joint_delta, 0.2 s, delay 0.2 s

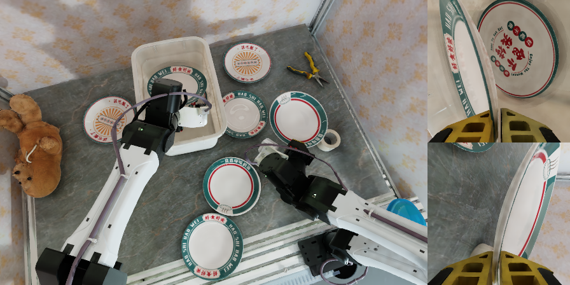R joints 33 74 35 -20 53 -35, 294 -267 115, 69 -49 -53, 41 -33 85, 5. L joints -28 121 104 -32 -11 82, 495 35 156, 65 -17 -74, -70 24 -67, 5. Camera 177 13 753, 29 -9 -95, -29 -96 0

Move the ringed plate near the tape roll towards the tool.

R690562521097540929495 L511563536480526506497
